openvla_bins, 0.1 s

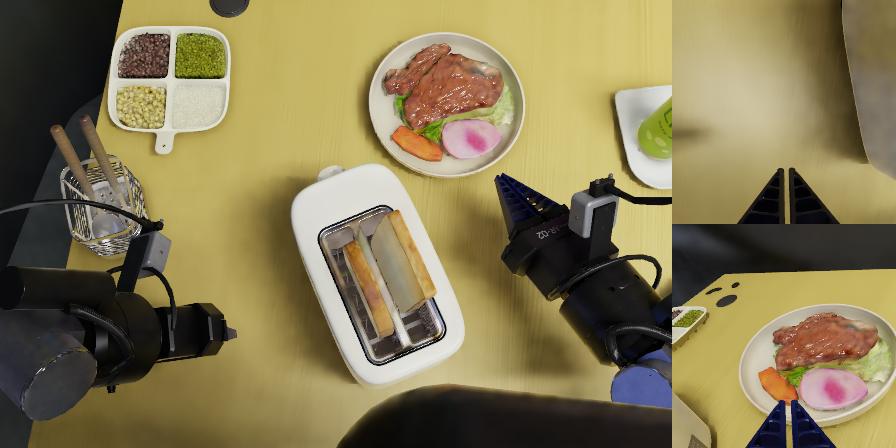R 195 -50 819, -47 -76 46, 88 -33 34, 6. L -126 127 825, 48 5 87, 86 -20 -46, 5. Camera 900, 0 -25 -97

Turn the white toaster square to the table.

126 130 133 124 125 125 0 131 129 129 126 130 128 0
